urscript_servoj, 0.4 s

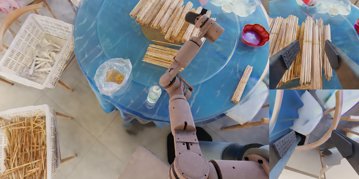R joints -53 64 90 -104 30 138 10, 430 -430 136, 3 -2 -100, -5 -100 2, 82. L joints -143 -92 132 -60 -22 61 -15, 769 183 187, 62 -29 -73, -42 -91 0, 55. Camera 102 525 982, 28 3 -96, 3 -100 -2
servoj([-0.9172, 1.1179, 1.5768, -1.8124, 0.5206, 2.4154, 0.1733]) # right
rq_move(1) # right
servoj([-2.5026, -1.6143, 2.3039, -1.0422, -0.3798, 1.0636, -0.2627]) # left
rq_move(83) # left

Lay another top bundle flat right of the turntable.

servoj([-2.5231, -1.6051, 2.2917, -0.9971, -0.3965, 1.0411, -0.2446]) # left
rq_move(80) # left
